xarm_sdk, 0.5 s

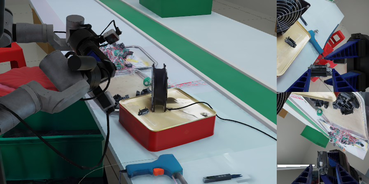R 349 42 163, 59 72 -37, -77 36 -52, 36. L 360 69 164, 20 -97 -16, -62 -25 75, 33. Camera 61 -1053 603, 31 86 -41, 94 -34 0
right.set_servo_cartesian([349.4, 42.2, 163.0, -125.4, 50.1, -67.8])
right.set_gripper_position(296)
left.set_servo_cartesian([360.4, 68.6, 164.0, 102.3, -40.2, 3.5])
left.set_gripper_position(267)

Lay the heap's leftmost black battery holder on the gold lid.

right.set_servo_cartesian([355.4, 50.5, 160.2, -125.2, 50.3, -67.8])
right.set_gripper_position(0)
left.set_servo_cartesian([360.4, 68.5, 164.0, 102.4, -40.2, 3.4])
left.set_gripper_position(0)
